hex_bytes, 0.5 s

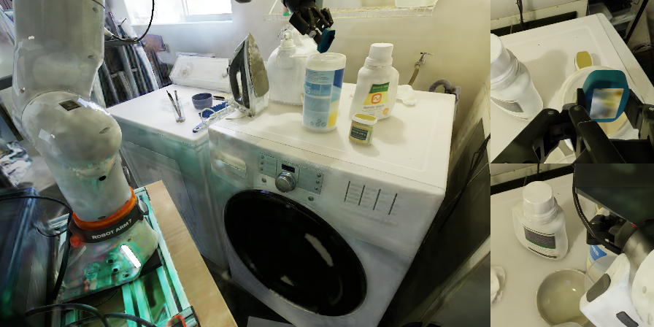R 213 106 739, 41 67 -62, -83 0 -55, 43. Camera 361, -4 56 82, 100 8 0

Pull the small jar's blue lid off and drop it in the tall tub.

7F78097F8800800800F93
